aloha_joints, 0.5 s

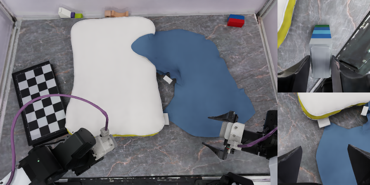R joints -22 55 47 -78 -67 -100, 179 -220 183, 36 85 -39, 93 -29 22, 77. L joints -51 55 43 -57 3 10, 109 167 95, 17 -31 -93, -87 -49 0, 31. Camera 57 -14 884, 34 1 -94, -2 -100 -1
[-0.886, 0.968, 0.744, -0.989, 0.053, 0.171, 0.37, -0.380, 0.953, 0.815, -1.369, -1.175, -1.746, 0.92]

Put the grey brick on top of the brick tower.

[-0.891, 0.988, 0.754, -1.000, 0.044, 0.149, 0.66, -0.380, 0.953, 0.815, -1.369, -1.176, -1.746, 0.93]
